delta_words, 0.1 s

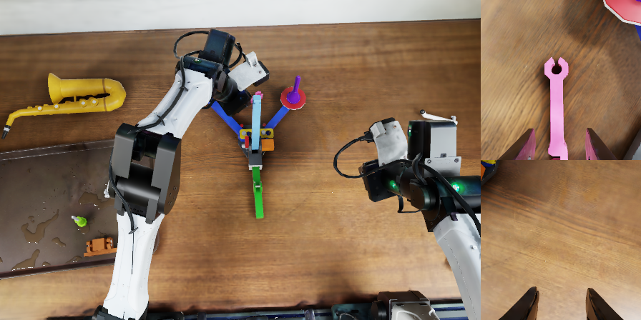R 251 717 257, -16 87 47, 95 0 31, 32. L 5 849 486, 41 88 26, 55 -1 -83, 33. Camera 890, 0 93 36, 100 0 0

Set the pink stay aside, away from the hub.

R right 0 tipaway 0 close 1 L right 6 down 8 away 8 tipaway 1 open 1
